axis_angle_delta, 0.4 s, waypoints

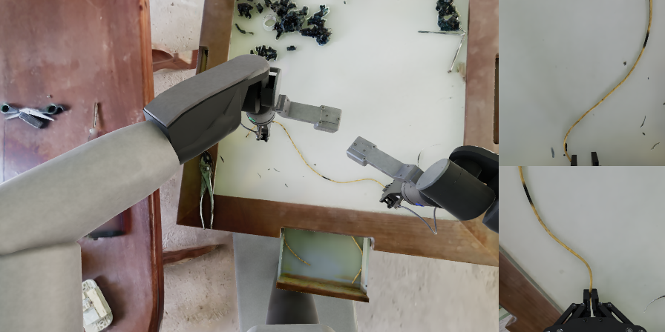R 295 -254 30, 0 0 -100, 70 -72 0, 2. L 471 18 49, 0 1 -100, -96 27 0, 20. Camera 299 -23 723, 12 14 -98, -8 -99 -15

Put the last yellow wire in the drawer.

right position: 0.0 0.0 0.0; gripper: 0.0
left position: 2.4 -1.9 -1.4; rotation: 0.01 -0.01 -1.00 13.2; gripper: 1.9
